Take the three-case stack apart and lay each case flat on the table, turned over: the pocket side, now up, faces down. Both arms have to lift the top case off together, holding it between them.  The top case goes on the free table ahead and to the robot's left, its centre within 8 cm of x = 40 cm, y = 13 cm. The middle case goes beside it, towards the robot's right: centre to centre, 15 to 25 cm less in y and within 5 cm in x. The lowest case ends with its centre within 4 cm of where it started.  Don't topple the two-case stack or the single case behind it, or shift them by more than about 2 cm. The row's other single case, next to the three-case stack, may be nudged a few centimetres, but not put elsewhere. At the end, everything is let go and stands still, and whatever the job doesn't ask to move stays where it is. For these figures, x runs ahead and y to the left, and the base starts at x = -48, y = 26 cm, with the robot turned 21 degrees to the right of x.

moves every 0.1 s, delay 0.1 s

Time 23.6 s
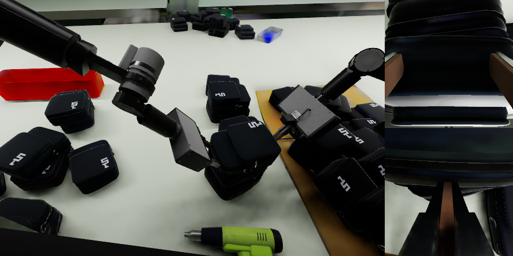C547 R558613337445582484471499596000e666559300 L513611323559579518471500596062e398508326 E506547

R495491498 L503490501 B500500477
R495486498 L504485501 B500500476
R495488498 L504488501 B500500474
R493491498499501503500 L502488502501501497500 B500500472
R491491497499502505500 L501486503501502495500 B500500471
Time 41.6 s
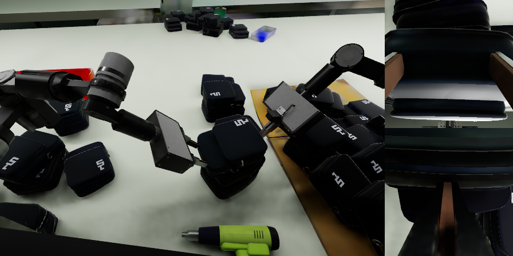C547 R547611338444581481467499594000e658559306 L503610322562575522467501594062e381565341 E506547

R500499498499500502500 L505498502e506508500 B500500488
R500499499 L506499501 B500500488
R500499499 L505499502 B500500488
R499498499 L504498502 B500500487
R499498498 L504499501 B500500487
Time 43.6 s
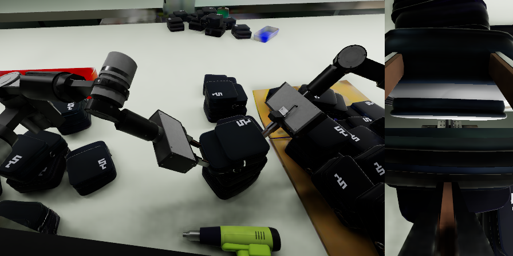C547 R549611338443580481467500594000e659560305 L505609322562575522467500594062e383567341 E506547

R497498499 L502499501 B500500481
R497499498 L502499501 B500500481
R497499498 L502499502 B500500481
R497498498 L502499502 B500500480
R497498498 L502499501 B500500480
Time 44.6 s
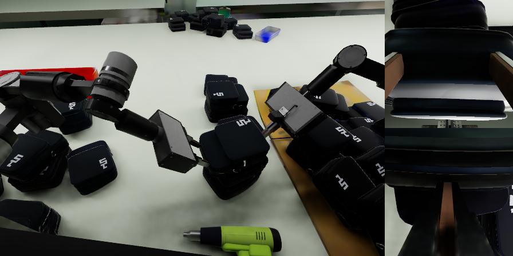C547 R549611338443580480467500594000e659560305 L505609322562575522467500594062e383567341 E506547

R497499498 L502499501 B500500478
R497498499 L502499502 B500500477
R497498499 L502499502 B500500477
R497498498 L502499501 B500500477
R497498498 L502499501 B500500477
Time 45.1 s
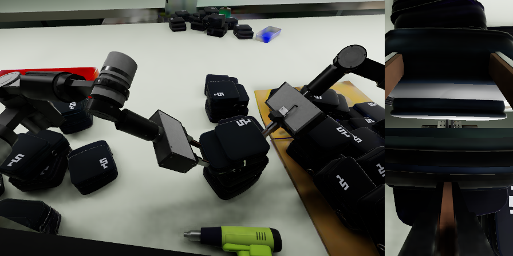C547 R549611338443580481467500594000e659560305 L505609322562575522467500594062e383567341 E506547

R497498498 L502499501 B500500476
R497498498 L502499501 B500500476
R497499498 L502499502 B500500476
R497499499 L502499502 B500500475
R497498499 L502499501 B500500475
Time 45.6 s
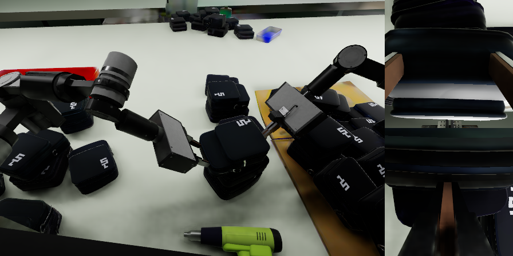C547 R549611338443580481467500594000e659560305 L505609322562575522467500594062e383567341 E506547

R497498498 L502499501 B500500474
R497498498 L502499501 B500500474
R497498498 L502499502 B500500474
R497498498 L502499502 B500500473
R497499498 L502499501 B500500473
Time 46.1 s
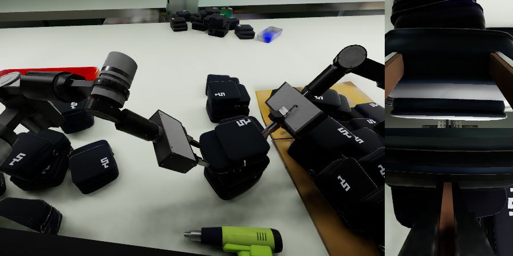C547 R549611338443580480467500594000e659560305 L505609322562575522467500594062e383567341 E506547

R497499499 L502499501 B500500473
R497498499 L502499502 B500500472
R497498498 L501499502 B500500472
R497498498 L502499501 B500500472
R497498498 L502499501 B500500471
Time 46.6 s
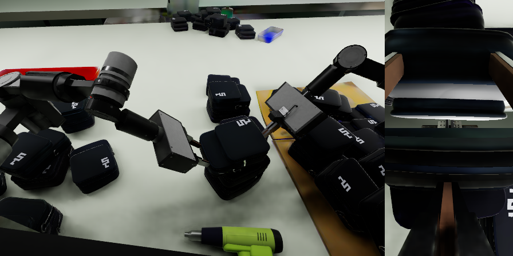C547 R549611338443580480467500594000e659560305 L505609322562575522467500594062e383567341 E506547

R497498498 L502499501 B500500471
R496499498 L502499501 B500500471
R496499499 L501499502 B500500470
R496498499 L501499502 B500500470
R497498498 L502499501 B500500470
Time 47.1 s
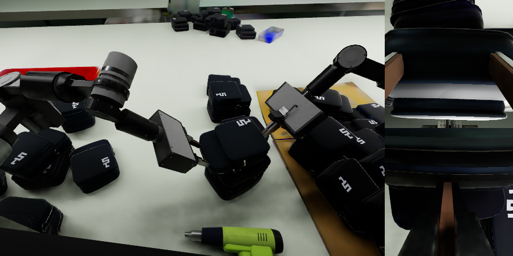C547 R549611338443580481467500594000e659560305 L505609322562575522467500594062e383567341 E506547

R497498498 L502499501 B500500469
R497498498 L502499501 B500500469
R497498498 L502499501 B500500469
R497499498 L502499502 B500500468
R497499498 L502499502 B500500468
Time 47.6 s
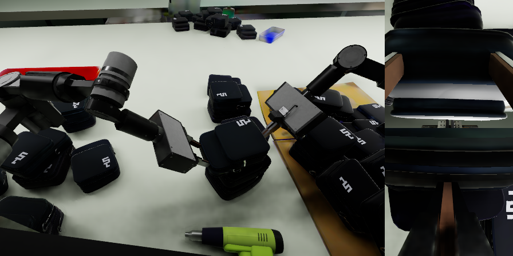C547 R549611338443580480467500594000e659560305 L505609322562575522467500594062e383567341 E506547

R497498499 L502499501 B500500467
R497498499 L502499501 B500500467
R497498498 L502499502 B500500467
R497498498 L502499502 B500500467
R497499498 L502499501 B500500466
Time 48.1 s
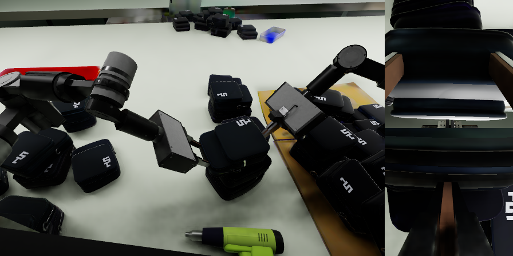C547 R549611338443580480467500594000e659560305 L505609322562575522467500594062e383567341 E506547

R497499498 L502499501 B500500466
R497498499 L502499502 B500500466
R497498499 L502499502 B500500465
R497498498 L502499501 B500500465
R497498498 L502499501 B500500464
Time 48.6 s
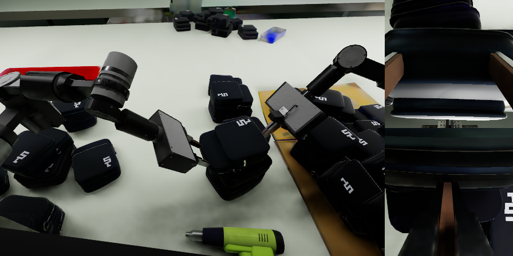C547 R549611338443580481467500594000e659560305 L505609322562575522467500594062e383567341 E506547

R497498498 L502499502 B500500464
R497499498 L502499502 B500500464
R497499498 L502499501 B500500464
R497498499 L502499501 B500500463
R497498499 L502499502 B500500463
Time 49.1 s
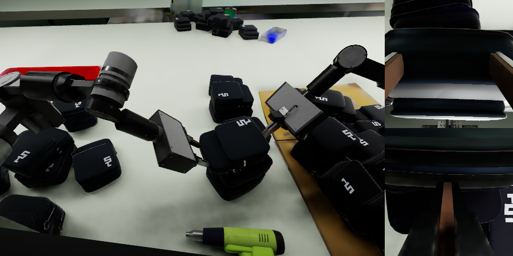C547 R549611338443580481467500594000e659560305 L505609322562575522467500594062e383567341 E506547

R497498498 L502499502 B500500463
R497498498 L502499501 B500500462
R497499498 L502499501 B500500462
R497499498 L502499502 B500500461
R497498499 L502499502 B500500461
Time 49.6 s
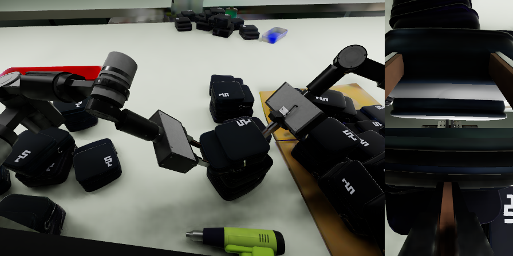C547 R549611338443580481467500594000e659560305 L505609322562575522467500594062e383567341 E506547

R497498499 L502499501 B500500461
R497498498 L502499501 B500500460
R497498498 L501499501 B500500460
R497498498 L502499501 B500500460
R496499498 L502499501 B500500459
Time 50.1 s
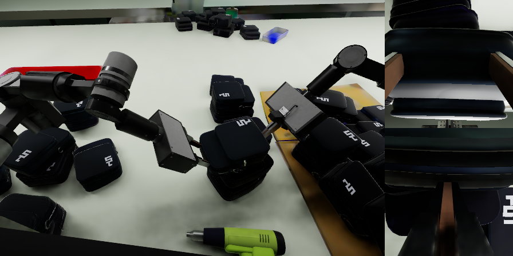C547 R549611338443580481467500594000e659560305 L505609322562575522467500594062e383567341 E506547

R496499498 L501499502 B500500459
R497498498 L501499502 B500500459
R497498498 L502499501 B500500458
R497498499 L502499501 B500500458
R497498499 L502499501 B500500458
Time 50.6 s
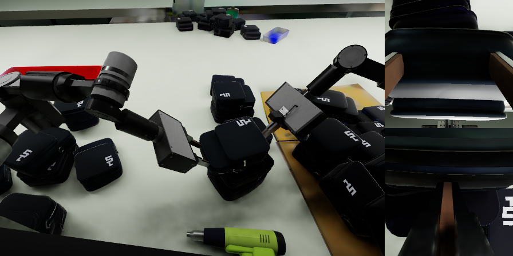C547 R549611338443580481467500594000e660560304 L505609322562575522467500594062e383567341 E506547

R500499495500502501500 L504499502500503500500 B500500457
R504499492500505501500 L507499504500505500500 B500500457
R508499491500506501500 L510499506500507500500 B500500457
R509498491500507500500 L512499506500507500500 B500500456
R506498493499505500500 L510499505500505500500 B500500455
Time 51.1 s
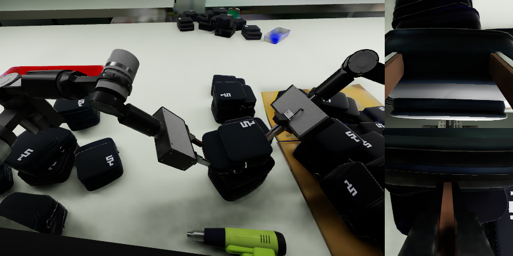C547 R552611335442580485474499597000e665559301 L506609323563576516475501597062e382568341 E506547

R505499494499505501500 L510499504500505500500 B500500455
R506499493500506501500 L510499504501506500500 B500500455
R506499492500506500500 L511500504501506499500 B500500454
R503499494500504500500 L509500503500504499500 B500500454
R503499495500503501500 L509499503500504500500 B500500454
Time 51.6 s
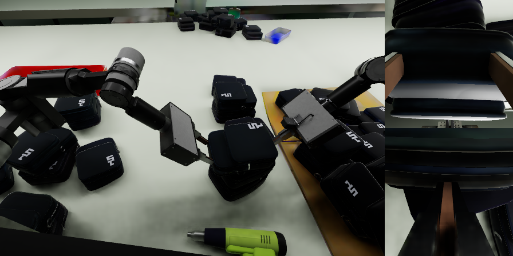C547 R556611332441580491484500599000e672558296 L509609324565575510485500599062e382569341 E506547

R503498494500504501500 L509499503500504500500 B500500453
R503498494500504500500 L509500503500504500500 B500500453
R502499495500504500500 L509499502500504500500 B500500452
R502499496500504501500 L508499502500503499500 B500500452
R501499496500503501500 L508499502500503499500 B500500452
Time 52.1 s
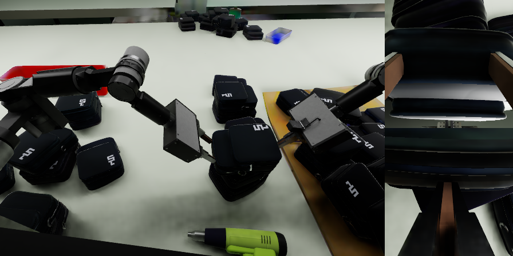C547 R559611330440580495492499600000e676557292 L512609325565576506492500600062e383570341 E506547

R501499496499502501500 L508500501499503500500 B500500451
R500498496499502500500 L508500501500503500500 B500500451
R500498497500503500500 L507499501500503500500 B500500451
R500500500500500500500 L500500500500500500500 B500500500
R500500500500500500500 L500500500500500500500
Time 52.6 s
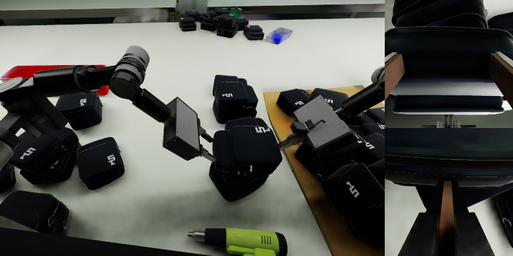C547 R561611329440580497495500600000e678556289 L512609326565576504494500600062e383570341 E506547

L504500500
hold
hold
hold
hold
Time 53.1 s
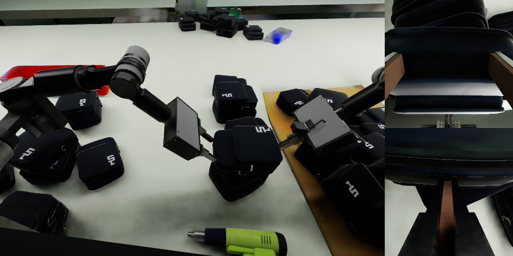C547 R561611329440580498496500600000e678556289 L512609326565576504494500600062e383570341 E506547

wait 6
R502499500 L498499500
R504497500 L496497500
R503492500 L497494500
R501487501 L498491500
R500487501 L499491500
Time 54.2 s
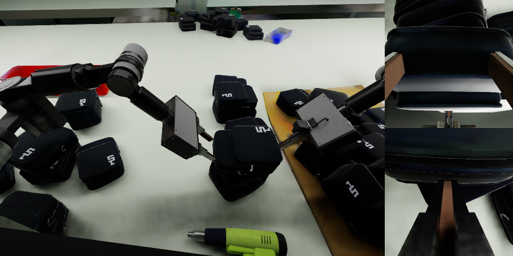C547 R562609329440580498496500600000e679555289 L511607326565576503495500600062e382570341 E506547

R500488501 L499492500
R500487501499500499500 L499491500
R500486501 L499490500
R500486501500499499500 L499490500
R501486501499499499500 L499491500
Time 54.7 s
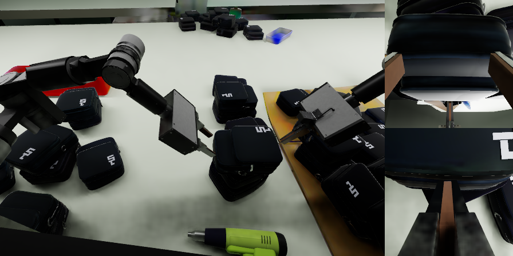C547 R562602329441581497495501600000e678551289 L510602326565576503495500600062e382567341 E506547

R500489501 L499493500
R500489502499499499500 L499493500
R501487501499499498500 L499491500
R500486501499499498500 L499490500
R500486501498499498500 L498491500
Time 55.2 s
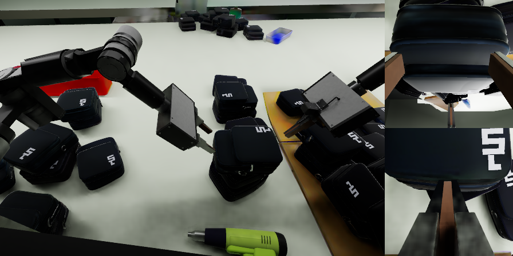C547 R562595330443582494494503600000e675547291 L510598326565576503495500600062e382564341 E506547

R500486502498499498500 L498491501
R500490501 L499493501
R500490501499499498500 L499493500
R501487501499499497500 L499491500
R500485501499499498500 L499490500
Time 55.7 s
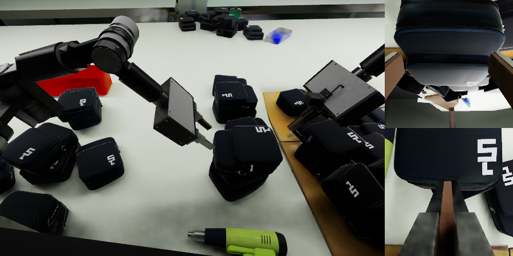C547 R563589330447584491492506600000e672543293 L509594326565576503495500600062e382561341 E506547

R500486501498499498500 L499490500
R500489501 L499493500
R499495501 L499497500
Le498495500
hold
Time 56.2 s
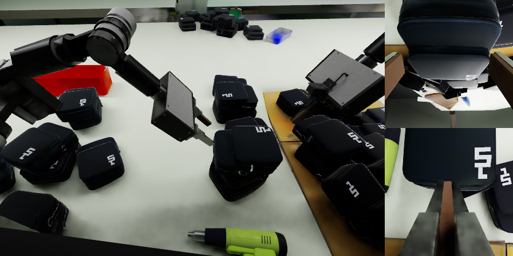C547 R563584331449585489492508599000e669540295 L509590326565576503494500600062e382559341 E506547

hold
hold
hold
L500500498500501501500e501493500
L500500494500502504500e503477499
L498499491500503507500e505457496
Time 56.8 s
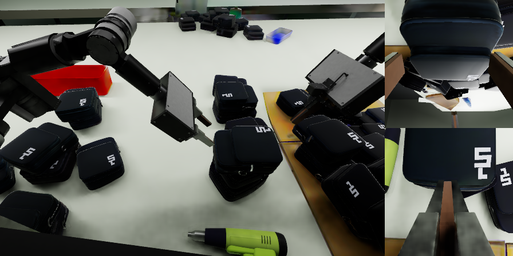C547 R563584331449585489492508599000e669540295 L508590325564577502496500600062e382554340 E506547

L496496490500504510500e506440491
L494494495500502511500e507431485
L493490502501498510500e506429479
L493486508501496508500e505432474
L495484511501495506500e504441473
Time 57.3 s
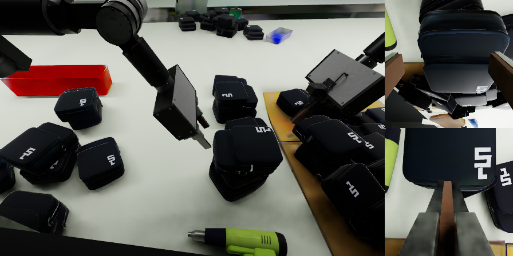C547 R563584331449585489492508599000e669540295 L506587322550587500498501600061e385524334 E506547

L496484512501494504500e503455476
L497489509501496502500e501473484
L499496504e500490494
hold
hold
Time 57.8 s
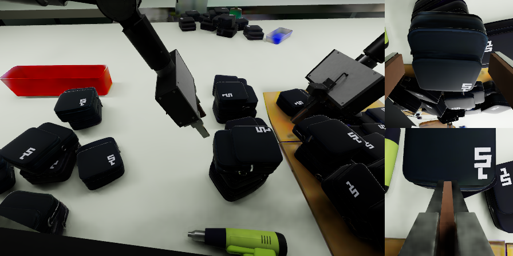C547 R563584331449585489492508599000e669540294 L504582325545589504492500600061e387507326 E506547

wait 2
B500500495
B500500489
B500500485
B500500481
B500500479
B500500479
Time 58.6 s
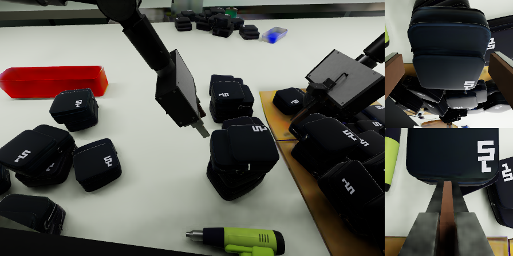C547 R563584330449585489492508599000e670540294 L505582325545589504492500600061e387507326 E506547

B500500478
B500500478
B500500489
B500500499
B500500509
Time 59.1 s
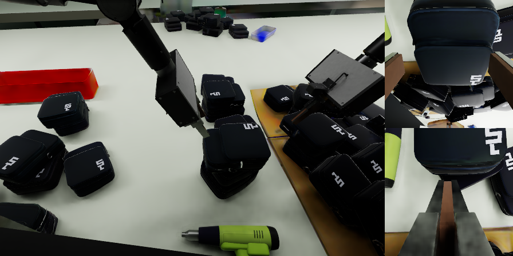C547 R563584331449585489492508599000e669540295 L505582326545589504492500600061e386507325 E506547

B500500515
B500500518
B500500519
B500500514
B500500509
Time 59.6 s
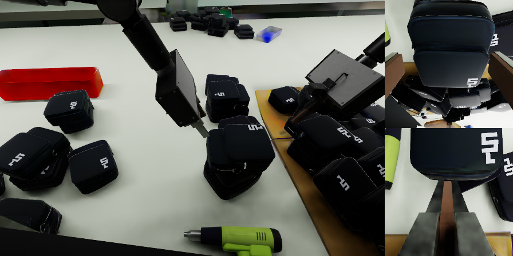C547 R562584331449585488491508599000e669540295 L504582326545589504491500600061e386507325 E506547

B500500505
hold
hold
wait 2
R498505500 L502505501
R495511500 L504510501
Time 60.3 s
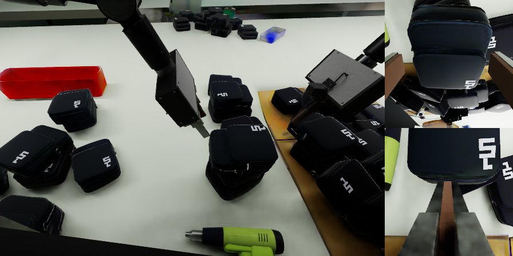C547 R563584331449585489492508599000e669540295 L505583326545589504492500600061e387507325 E506547

R495510499 L503509500
R496510499 L502510500
R496513500 L502513500
R496514500 L503514500
R496514499 L503513500
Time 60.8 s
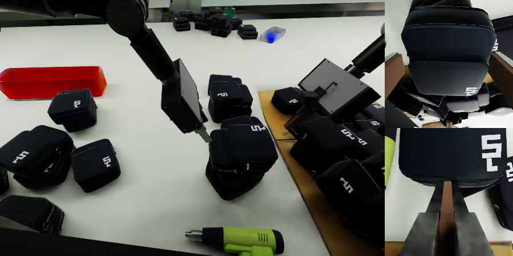C547 R560590331449585489492508599000e669542296 L506588326546589504491500600061e389509327 E506547

R496513499 L502512500
R498513500 L501513500
R499514500 L501514500
R499514499 L501515500
R499514499500499501500 L500515500
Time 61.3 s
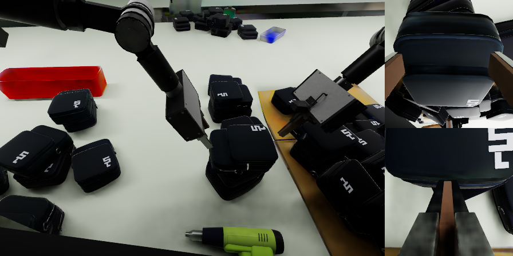C547 R559597331449585489492508599000e668546297 L507595326546589504491500600061e391512328 E506547

R499514500 L500514499
R500513500 L500513499
R500512500 L500512500
R500512500 L500511500
R500511500 L500511499
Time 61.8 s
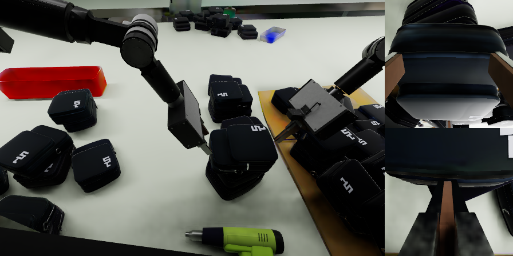C547 R558604331448585488491508599000e669550297 L508602326545589504491500600061e392514330 E506547

R501510500 L499510499
R501508499 L499509500
R500507499 L500508500
R500505500 L500505500
R500505500 L500504500
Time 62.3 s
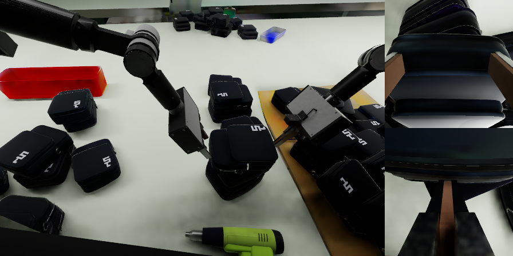C547 R559608331448585488491508599000e669552297 L507606326545589504491500600061e393516330 E506547

R500506500 L500505499
R500506500 L500506499
R500505500 L500505500
R500504500 L499505500
R500504500 L499505500
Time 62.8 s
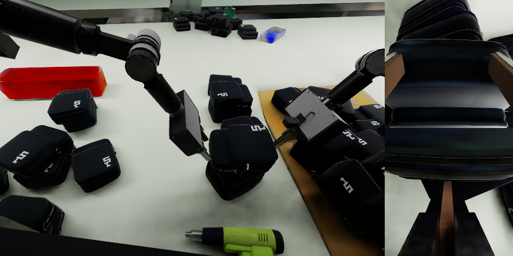C547 R559611331448585488491508599000e669553297 L508609326545589504491500600061e393517331 E506547

R500504500 L500504500
R500503500 L500503499
L500502499
R499501500 L501501500
R498502500 L502501500
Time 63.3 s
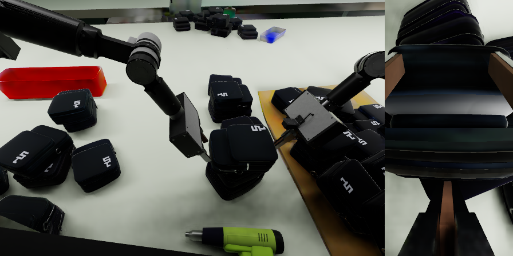C547 R558612331448585488491508599000e669554297 L508610326545589504491500600061e394517331 E506547

R498502499 L502502500
R498501499 L502502500
R498501500 L502501500
R498501500 L502500500
R498500500 L502500500
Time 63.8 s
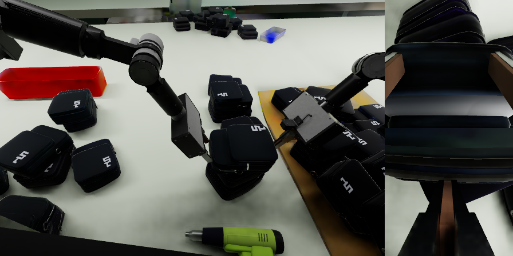C547 R558613330448585488491508599000e669554298 L509611326545589504491500600061e395518331 E506547

R497500500 L502501500
R498500500
R498500500 L502500500
R497500500 L503500500
R497500499 L503500501
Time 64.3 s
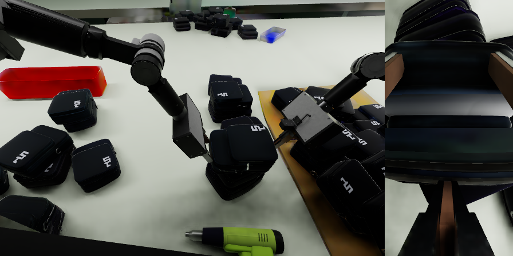C547 R557613331448585488491508599000e668554298 L509611326545589504491500600061e395518331 E506547

R497500499 L502500501
R497500500
R498500500
R498500499
R497500499
R497500500
R497500500
R497500499
R497500499
R497500500
R497500500
R497500499
R497500499
R498499499 L502499500
R499498499 L502498500
R500497499 L503496500
R500495498500501500500 L504495500
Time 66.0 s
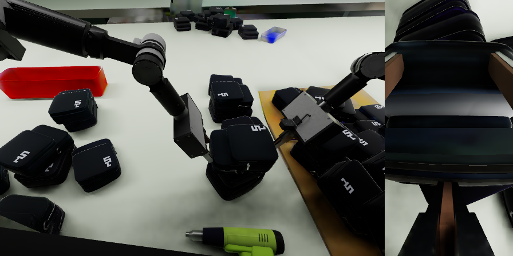C547 R557613331449585488491508599000e668554298 L509611326545589504491500600061e396518331 E506547

R500495498 L504495500
R500495499 L504495500500501500500
R500496499 L503496500
R499498499 L502498500
R498499499
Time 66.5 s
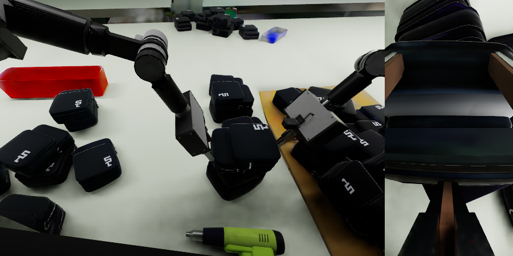C547 R558611330449585489492508599000e669553297 L510609326544590504492500600061e397517331 E506547

R498499499
R498499500
R498499500
R498499499
R498499499
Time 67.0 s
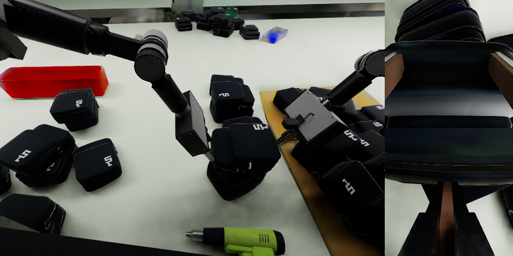C547 R558611330449585489492508599000e669553297 L510609326544590504492500600061e397517331 E506547

R498499500 B500500495
R498499500 B500500494
R498499499 B500500494
R498499499 B500500494
R498499500 B500500493
